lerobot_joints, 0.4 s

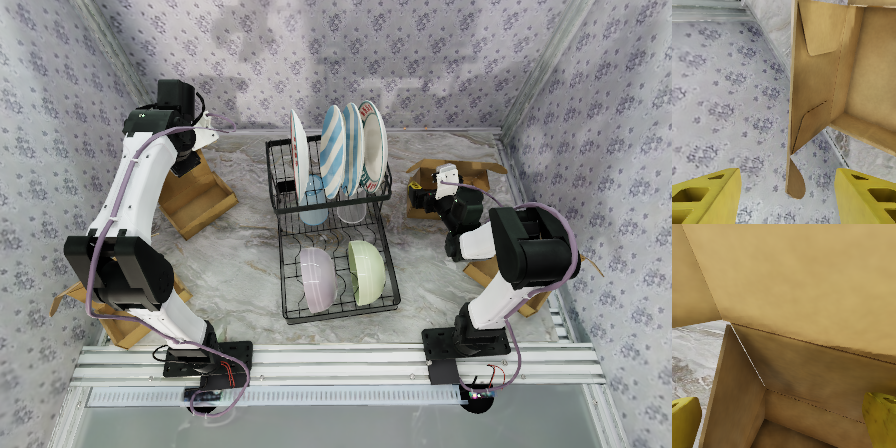R joints -1 96 22 63 -11 -7, 406 -276 119, 96 18 -19, 20 -98 9, 80. L joints -6 97 99 -61 -29 51, 410 357 264, 47 46 -75, -55 -51 -66, 45. Camera -141 9 852, 50 -3 -86, -6 -100 -1
{"right_j1.pos": -0.9, "right_j2.pos": 95.7, "right_j3.pos": 21.8, "right_j4.pos": 62.9, "right_j5.pos": -11.2, "right_j6.pos": -6.7, "right_grip.pos": 86, "left_j1.pos": -5.5, "left_j2.pos": 96.8, "left_j3.pos": 99.1, "left_j4.pos": -61.3, "left_j5.pos": -29.0, "left_j6.pos": 50.9, "left_grip.pos": 48}

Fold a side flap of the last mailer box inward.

{"right_j1.pos": -3.4, "right_j2.pos": 98.9, "right_j3.pos": 22.8, "right_j4.pos": 67.2, "right_j5.pos": -10.6, "right_j6.pos": -6.6, "right_grip.pos": 86, "left_j1.pos": -5.5, "left_j2.pos": 96.8, "left_j3.pos": 99.1, "left_j4.pos": -61.3, "left_j5.pos": -29.0, "left_j6.pos": 50.9, "left_grip.pos": 48}
